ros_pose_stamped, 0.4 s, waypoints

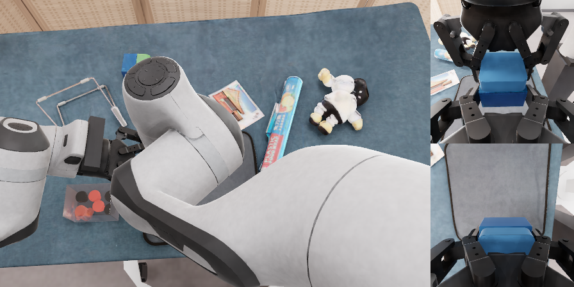R 370 64 192, -1 0 -100, -100 0 1, 59. L 371 105 197, -3 -87 -50, -100 4 1, 60. Camera 140 1 872, 38 -2 -93, -5 -100 0
right_pose: {position: {x: 0.3704, y: 0.0643, z: 0.1918}, orientation: {x: 0.707, y: -0.708, z: -0.004, w: 0.004}}
right_gripper: {position: 0.0595}
left_pose: {position: {x: 0.3708, y: 0.1045, z: 0.1972}, orientation: {x: 0.602, y: -0.622, z: 0.346, w: 0.362}}
left_gripper: {position: 0.0598}

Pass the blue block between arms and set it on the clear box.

right_pose: {position: {x: 0.3705, y: 0.0657, z: 0.1952}, orientation: {x: 0.707, y: -0.707, z: -0.002, w: 0.002}}
right_gripper: {position: 0.0260}
left_pose: {position: {x: 0.3708, y: 0.1041, z: 0.1966}, orientation: {x: 0.603, y: -0.620, z: 0.347, w: 0.361}}
left_gripper: {position: 0.0199}
